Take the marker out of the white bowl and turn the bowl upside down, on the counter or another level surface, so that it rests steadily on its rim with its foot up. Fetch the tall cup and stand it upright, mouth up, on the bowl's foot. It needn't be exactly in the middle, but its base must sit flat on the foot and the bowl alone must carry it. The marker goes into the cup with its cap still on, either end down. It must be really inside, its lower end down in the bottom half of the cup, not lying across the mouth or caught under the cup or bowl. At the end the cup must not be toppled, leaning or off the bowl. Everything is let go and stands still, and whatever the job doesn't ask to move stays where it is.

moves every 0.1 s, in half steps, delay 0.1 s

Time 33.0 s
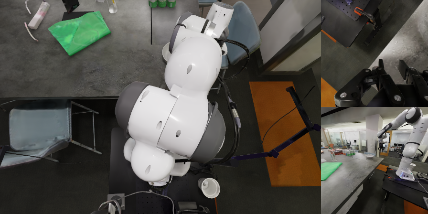C572 R541686356487596473437513577036e504577272

R473532576499476493500
R470534579499474493500
R469534583500472491500
R463536591500470491500
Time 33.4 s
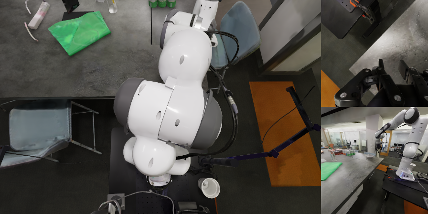C572 R536687364493596474431514571036e503578276

R470534577499474493500
R467538580501474494500
R465538583501474494500
R458540591502470492500
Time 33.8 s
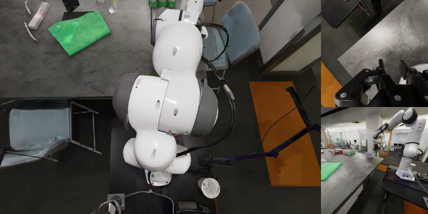C572 R529688374500597477424515563036e502579280

R466538577501474494500
R464540581501472494500
R462542584501472494500
R456542592504470493500
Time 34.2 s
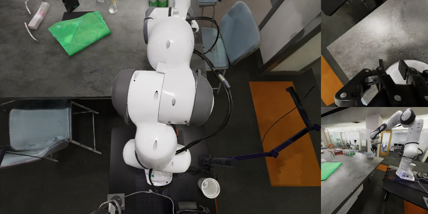C572 R523689383507598480418517555036e500581285

R462542580500474496500
R460544580500472496500
R460544585501470494500
R453546593504468493500
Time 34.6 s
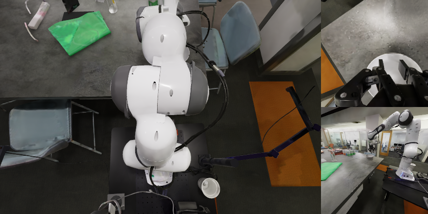C572 R516691393512598484413518547036e499583290

R461544579502472496500
R461544574501472498500
R467544571499474497500
R471544568499474497500
